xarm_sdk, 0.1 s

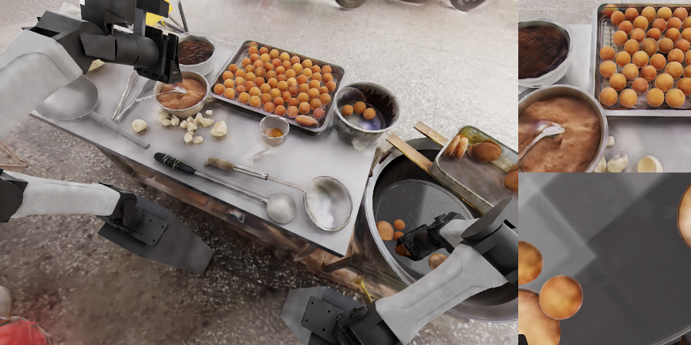R 326 -495 63, 16 -14 -98, -64 -77 1, 33. L 330 312 524, 74 2 -67, 3 -100 -1, 42. Camera -13 -90 946, 41 19 -89, 42 -91 0
right.set_servo_cartesian([326.3, -495.1, 63.4, 179.5, -12.5, -39.6])
right.set_gripper_position(381)
left.set_servo_cartesian([330.4, 312.1, 524.2, -179.6, -48.1, 1.2])
left.set_gripper_position(480)

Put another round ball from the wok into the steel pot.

right.set_servo_cartesian([337.8, -489.7, 147.1, 179.9, -13.3, -39.4])
right.set_gripper_position(361)
left.set_servo_cartesian([330.5, 312.1, 524.3, -179.6, -48.2, 1.3])
left.set_gripper_position(479)
